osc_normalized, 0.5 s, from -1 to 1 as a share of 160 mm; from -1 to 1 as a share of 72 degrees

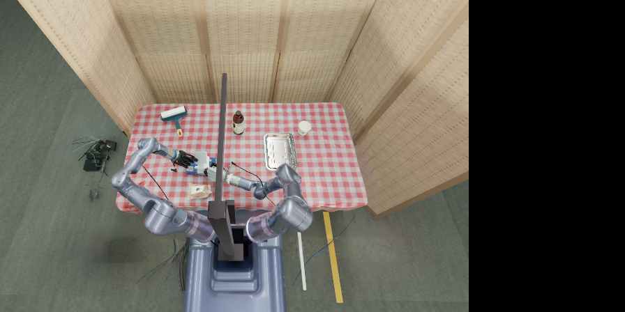R 366 103 60, 53 14 -84, -1 99 16, 82, tips -22 80 132, -30 149 141, -36 76 94, -43 81 71, -59 82 62. L 377 189 137, -5 -99 -9, 42 6 -90, 2, tips 3 99 103, 23 108 134, 28 70 89, 39 77 69, 54 78 61. Camera -191 -40 1309, 45 3 -89, 2 -100 -2

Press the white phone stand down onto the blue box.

[0.001, 0.001, -0.003, 0.000, 0.000, 0.000, -0.73, 0.000, 0.000, 0.000, 0.000, 0.000, 0.000, 0.000, 0.000, 0.000, 0.000, 0.000, 0.000, 0.000, 0.000, 0.000, 0.126, -0.005, 0.000, 0.002, -0.091, -0.001, 1.00, 0.000, 0.000, 0.000, 0.000, 0.000, 0.000, 0.000, 0.000, 0.000, 0.000, 0.000, 0.000, 0.000, 0.000, 0.000]
